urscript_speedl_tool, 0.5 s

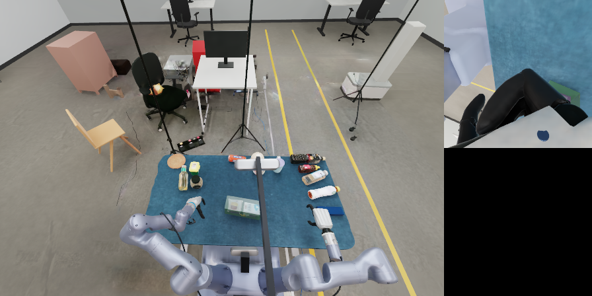R 476 1092 381, -46 79 41, -1 -47 88, 70, tips -23 85 129, -37 143 142, -32 79 89, -45 82 71, -59 81 57. L -144 1114 417, 49 82 -29, -3 34 94, 94, tips -1 74 138, 13 156 144, 18 81 91, 33 83 75, 50 82 65. Camera 1285, -2 77 63, 100 3 0

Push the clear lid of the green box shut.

halt
